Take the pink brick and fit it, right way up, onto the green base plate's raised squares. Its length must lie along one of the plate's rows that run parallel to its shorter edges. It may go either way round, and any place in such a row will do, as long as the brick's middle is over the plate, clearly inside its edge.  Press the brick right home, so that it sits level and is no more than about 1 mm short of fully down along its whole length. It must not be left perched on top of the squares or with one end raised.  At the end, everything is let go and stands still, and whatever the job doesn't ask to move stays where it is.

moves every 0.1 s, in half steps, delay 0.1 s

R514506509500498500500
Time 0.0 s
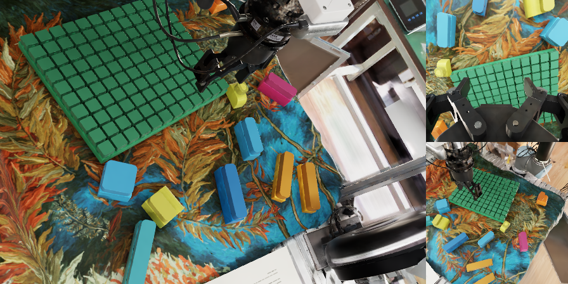C556 R559633349499600498589502546088

R529510520500496500500
R562522543500488500500
R583528556500482500500
R605538571500474500474
R612540576500470500474
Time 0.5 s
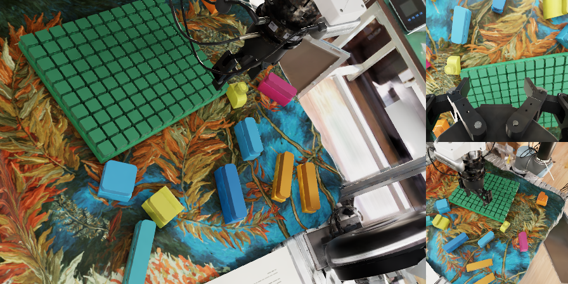C556 R571637357499600498585502553088

R617544580502466501474
R617542580502464501490
R615546579503462499500
R617544580501462498500
R614550576503462499500
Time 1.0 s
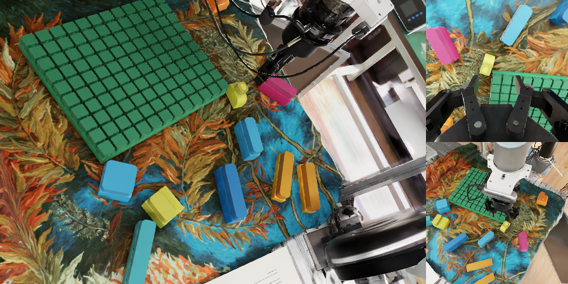C556 R600648376500600499565501576062

R614554576502464501500
R601566570502468501500
R593570563500474500500
R568574545500482500500
R550570533500486500500
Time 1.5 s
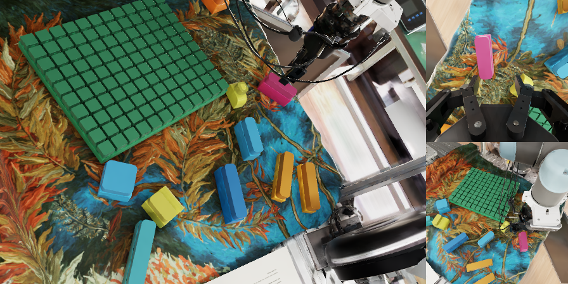C556 R622662391500600500545500589062

R526554519500494500500
R515540513
R505520504
R502510501
hold
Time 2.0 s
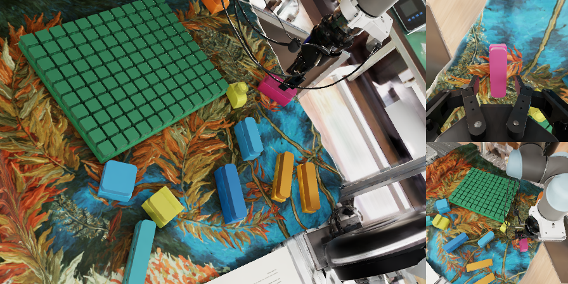C556 R626670394500600500543500590062

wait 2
R500510500
R500520500
R500532500
R500536500
R500534500
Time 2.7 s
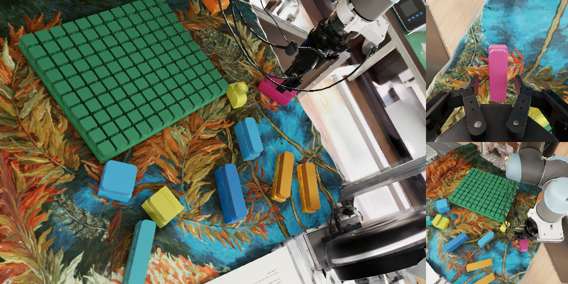C556 R626675394500600500543500590062

R500530500
R500520500500498500490
R499514502500498500490
R499506502500500500460
R500504500500500500460
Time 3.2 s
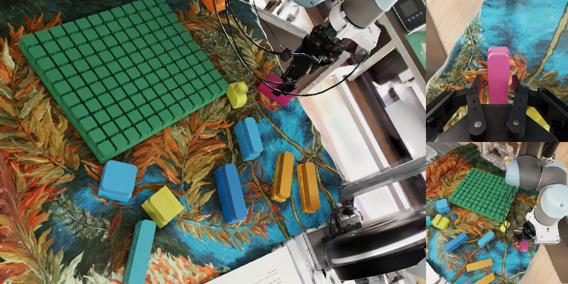C556 R626679394500600500542500591052

R500502500500500500460
R500500500500500500465
R500500500500500500469
R500500500500500500469
R500500500500500500469
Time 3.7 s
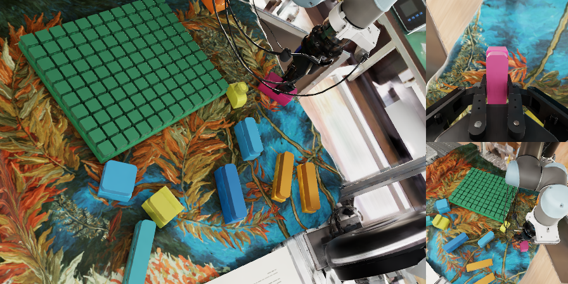C556 R626679394500600500542500591031

R500500500
R500500500
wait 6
R500482500
R500462500
R496420501
R492394499
R454398498500506500490
R422422496500510500490
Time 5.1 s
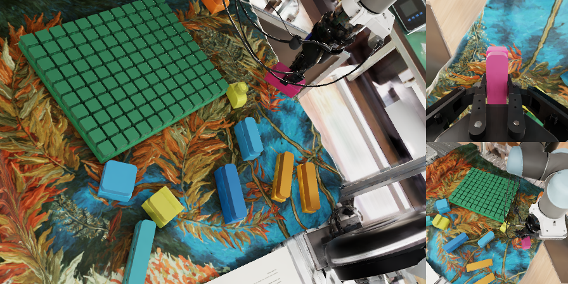C556 R624666394500600500543500591031

R379460497500516500490
R364484498500520500490
R351500501500524500490
R351498499498526499490
R351500499498526499490
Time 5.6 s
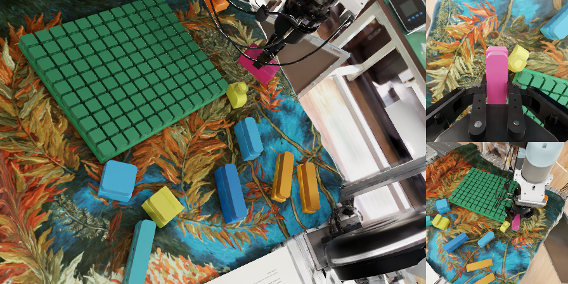C556 R593659394500600500557500582031

R352500497498526499490
R352500497500526500490
R349500498500524500490
R357502500500522500490
R363506500500518500490
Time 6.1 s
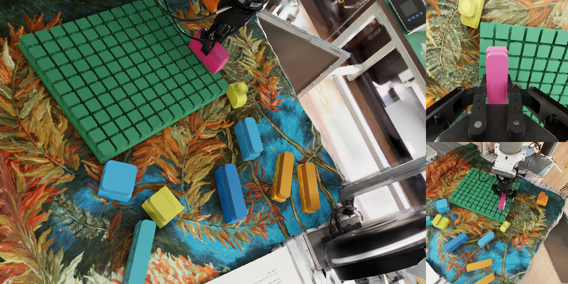C556 R559659393500600500572500569031

R399524501500512500490
R427544500500508500490
R465548499
R482538498
R496518499
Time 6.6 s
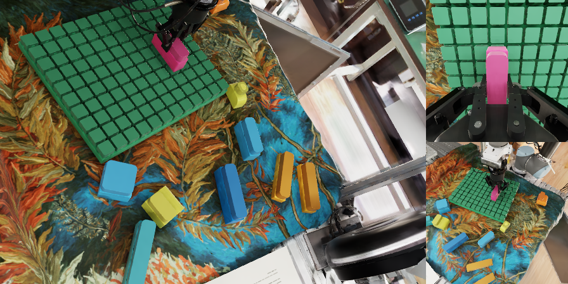C556 R544666393500600500576500565031

R498506499
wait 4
R501504498
R501510498
R501512498
R500514500
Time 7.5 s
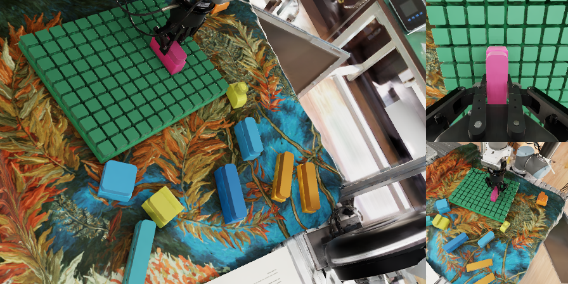C556 R543669393500600500576500565031

R500512500
R502512501
R501514503
R499516502
R499518502
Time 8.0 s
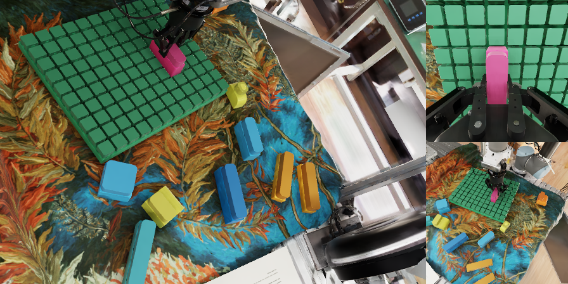C556 R543671393500600500576500565031

R499518502
R500514500
R499512502
R499508502
R499506502
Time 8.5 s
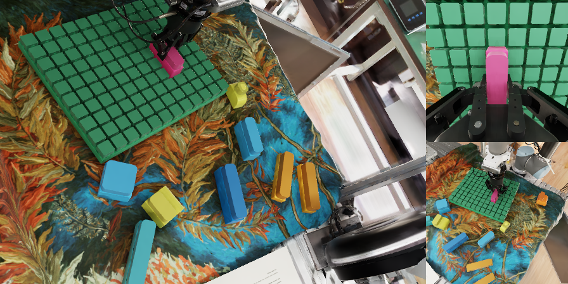C556 R543674393500600500576500565031

R500504500
R500506500
R500504500
hold
hold
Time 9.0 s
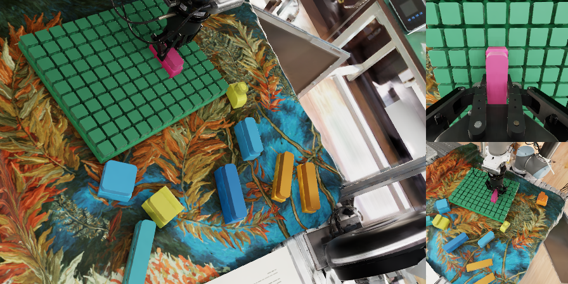C556 R543674393500600500576500565031

hold
R499502502500500500515
R499502502500500500515
R499502502500500500515
R500500500500500500510
hold
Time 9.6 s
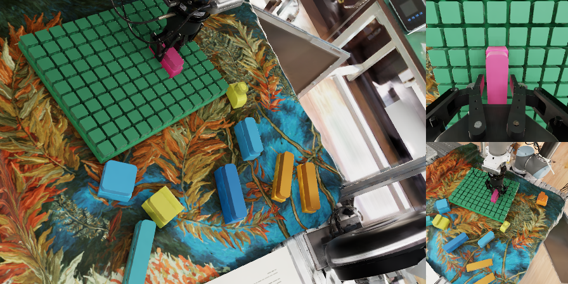C556 R543675393500600500576500565046

hold
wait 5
R500488500500500500520
R500478500500500500520
R500448500500500500540
R500426500500500500530
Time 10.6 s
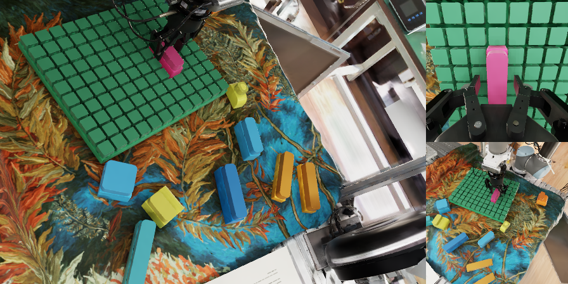C556 R543672393500600500576500565063

R501404498500500500522
R500400500500500500512
R500414500
R500432500
R500464500
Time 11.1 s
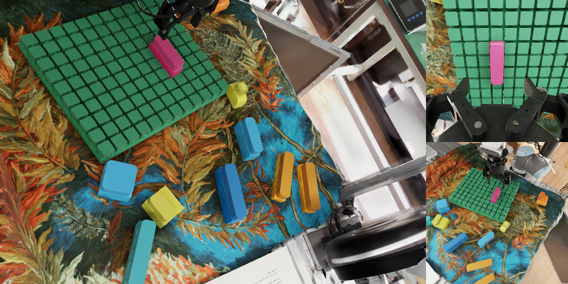C556 R543652393500600500576500565088

R500484500
hold
hold
hold
hold
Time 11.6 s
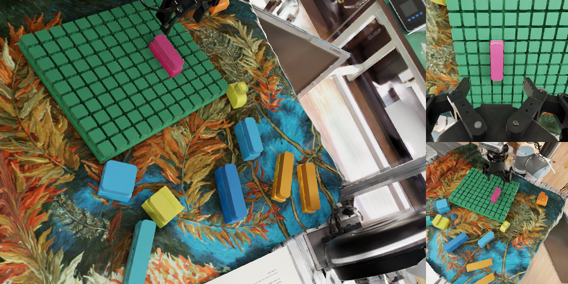C556 R543650393500600500576500565088

hold
hold
hold
hold
hold
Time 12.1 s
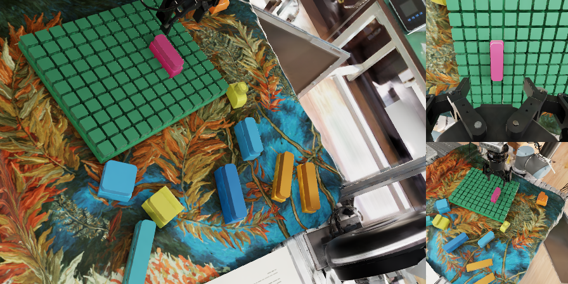C556 R543649393500600500576500565088

hold
hold
hold
hold
hold
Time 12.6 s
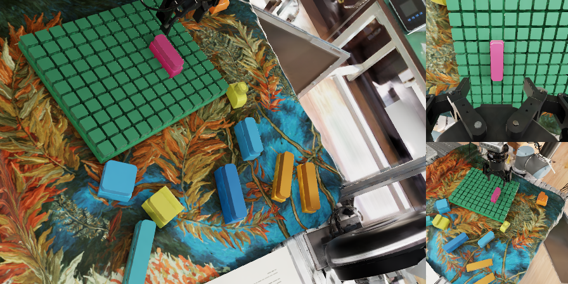C556 R543650393500600500576500565088

done
